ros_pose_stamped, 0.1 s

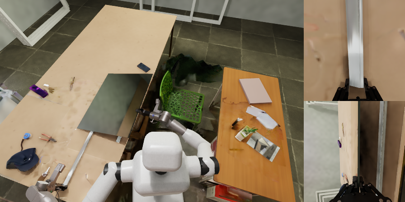R 498 134 145, 47 82 -33, -11 -31 -94, 5. L -2 659 24, 16 -6 -99, -32 -95 1, 31. Camera -151 45 1288, 54 -3 -84, -6 -100 -1
right_pose: {position: {x: 0.4985, y: 0.1343, z: 0.1450}, orientation: {x: -0.793, y: 0.188, z: -0.165, w: 0.555}}
right_gripper: {position: 0.0052}
left_pose: {position: {x: -0.0017, y: 0.6585, z: 0.0239}, orientation: {x: 0.983, y: -0.161, z: 0.084, w: 0.017}}
left_gripper: {position: 0.0306}

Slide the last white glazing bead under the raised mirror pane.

right_pose: {position: {x: 0.4984, y: 0.1343, z: 0.1450}, orientation: {x: -0.793, y: 0.188, z: -0.164, w: 0.556}}
right_gripper: {position: 0.0000}
left_pose: {position: {x: 0.0132, y: 0.6530, z: 0.0249}, orientation: {x: 0.983, y: -0.162, z: 0.086, w: 0.017}}
left_gripper: {position: 0.0000}
